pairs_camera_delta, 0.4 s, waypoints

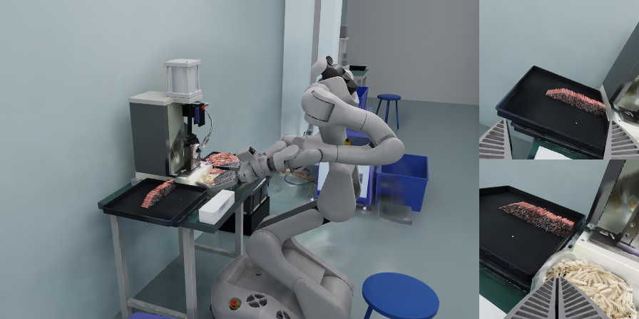R -108 98 1985, -89 40 22, -5 -55 83, 0. L -90 73 1681, -86 23 46, 23 -62 75, 119. Camera 825, 0 -94 -34

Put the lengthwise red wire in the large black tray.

R: position x=+0 y=-5 z=-2 rotation rx=+0.3 ry=-0.1 rz=-0.2 grip=+1
